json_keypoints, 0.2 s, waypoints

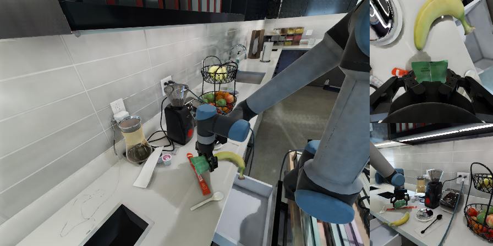R 403 71 50, -1 0 -100, -82 57 0, 85. Camera 228 529 607, 43 -72 -55, -88 -47 -7
{"arm": {"points": [403.2, 71.7, 169.8, 445.8, 41.5, 49.8, 359.4, 100.9, 49.9]}}

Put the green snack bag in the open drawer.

{"arm": {"points": [331.1, 127.3, 180.9, 377.2, 110.3, 59.6, 273.4, 118.2, 63.9]}}
